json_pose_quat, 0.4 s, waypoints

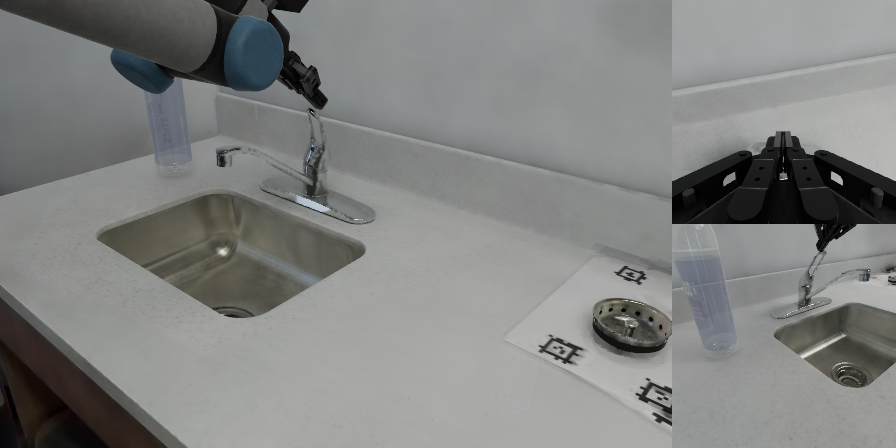R 758 73 196, 68 -19 -71, -28 -96 0, 1. Camera 80 -487 404, 71 55 -44, 61 -79 0
{"arm": {"position": [0.758, 0.073, 0.196], "rotation": [0.052, 0.916, -0.130, 0.377], "gripper": 0.001}}

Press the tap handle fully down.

{"arm": {"position": [0.743, 0.077, 0.187], "rotation": [0.053, 0.915, -0.130, 0.377], "gripper": 0.000}}
